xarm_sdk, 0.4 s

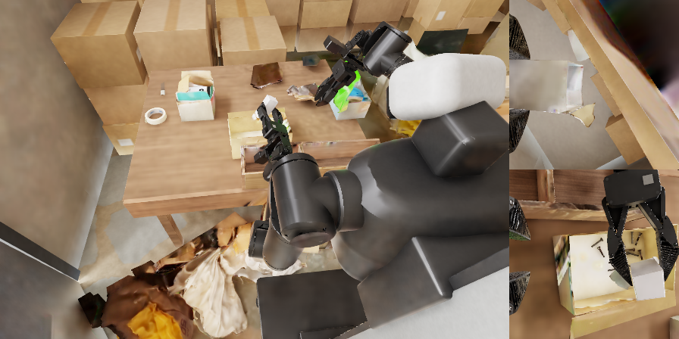R 586 6 1038, 4 50 -87, 100 -8 0, 30. L 634 191 992, 99 7 9, -10 84 54, 45. Camera -224 331 1687, 61 -6 -79, -10 -99 0
right.set_servo_cartesian([585.8, 5.6, 1038.3, -179.8, -30.1, 85.1])
right.set_gripper_position(275)
left.set_servo_cartesian([634.2, 190.6, 992.4, 80.5, 57.0, 85.9])
left.set_gripper_position(415)

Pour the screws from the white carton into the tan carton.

right.set_servo_cartesian([585.7, 5.8, 1038.4, -179.8, -30.0, 85.1])
right.set_gripper_position(279)
left.set_servo_cartesian([623.0, 199.1, 1005.2, 85.7, 15.4, 89.6])
left.set_gripper_position(354)
